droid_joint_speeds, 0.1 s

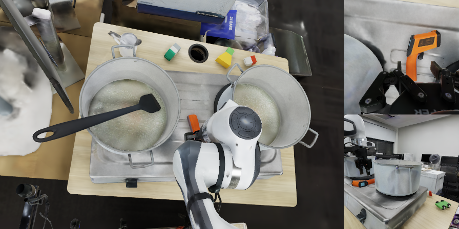R joints -4 -19 -7 -146 -7 133 -10, 437 -94 190, 8 -9 -99, -10 99 -10, 65. Camera 306 200 983, 24 -24 -94, -5 -97 23

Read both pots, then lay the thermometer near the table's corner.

[0.00, 0.02, 0.00, 0.01, 0.00, 0.02, -0.01, 0.25]
